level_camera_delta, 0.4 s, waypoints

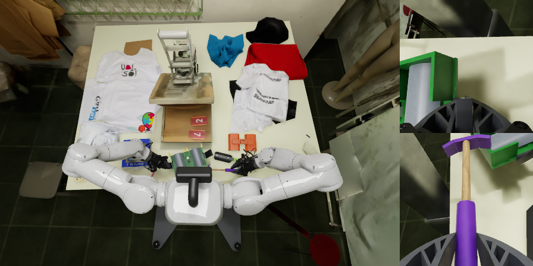R 182 1184 162, -70 70 -16, 3 25 97, 19. L -208 1234 187, 62 73 -28, -79 57 -24, 10. Camera 1343, -1 95 32, 100 1 0

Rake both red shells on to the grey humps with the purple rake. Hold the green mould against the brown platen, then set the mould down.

R506485522500499498481 L500500500500500500490
